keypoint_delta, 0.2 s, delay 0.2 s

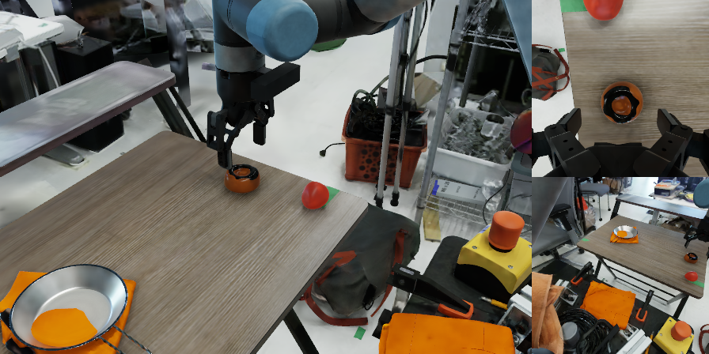R -38 463 750, 0 100 0, -58 0 -82, 85. Camera 527, 0 56 83, 100 0 0

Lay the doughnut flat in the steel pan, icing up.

R498518498503501503497501496
